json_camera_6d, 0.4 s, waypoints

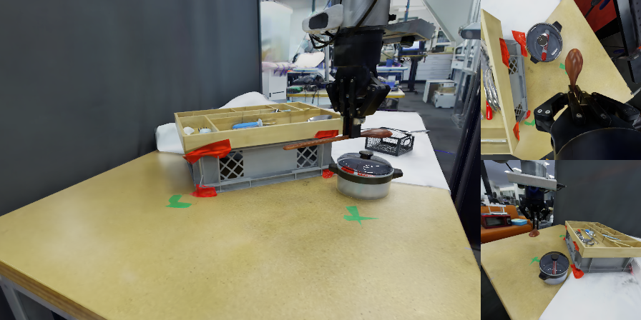R 205 -54 513, 7 94 32, 35 28 -89, 12. Camera 315, -4 -94 -35
{"arm": {"position": [0.205, -0.054, 0.513], "rotation": [0.935, -0.173, 0.308, 0.347, 0.281, -0.895], "gripper": 0.012}}

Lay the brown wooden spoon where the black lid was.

{"arm": {"position": [0.246, 0.065, 0.419], "rotation": [0.936, -0.155, 0.315, 0.349, 0.313, -0.884], "gripper": 0.000}}
